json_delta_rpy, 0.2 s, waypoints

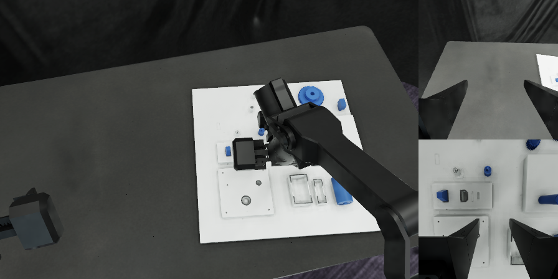R 414 -207 63, 25 -5 -97, -19 -98 0, 44. L 357 241 291, 77 -2 -64, -1 -100 2, 86. Camera 152 -6 749, 44 -10 -89, -25 -97 -1

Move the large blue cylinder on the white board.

{"right": {"position": {"x": -38.7, "y": -55.0, "z": 1.1}, "rotation": {"roll": 0.6, "pitch": 6.0, "yaw": 0.4}, "grip": 0.57}}
